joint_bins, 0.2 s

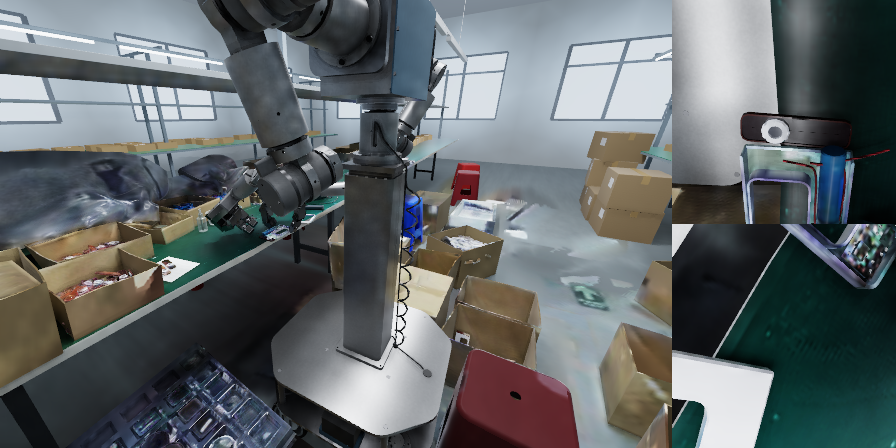R joints 117 -107 -39 13 -67 -60 -27, 350 -7 21, 6 0 -100, -97 25 -6, 66, tips -105 -36 152, -142 -110 148, -114 -125 150, -52 -80 42, -35 -101 42. L joints -78 -105 -68 76 -123 15 -73, 376 89 73, -47 -50 -73, 63 40 -67, 78, tips -107 42 150, -141 124 147, -117 143 150, -47 83 40, -29 104 39. Camera -275 735 401, 45 -81 -37, -88 -48 0

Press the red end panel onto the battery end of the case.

128 128 128 128 128 128 128 97 128 128 128 128 128 128 128 128 128 128 128 128 128 128 128 148 122 120 138 163 118 117 114 128 128 128 128 128 128 128 128 128 128 128 128 128 128 128
